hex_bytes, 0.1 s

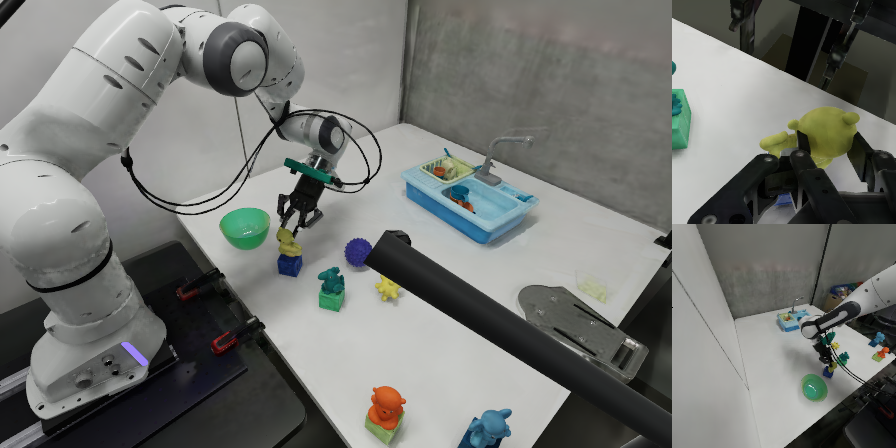R -132 620 734, -43 60 -67, -89 -15 43, 36. Camera 752, 0 63 78, 100 0 0

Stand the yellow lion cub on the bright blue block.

7E47FC814800800800FE9
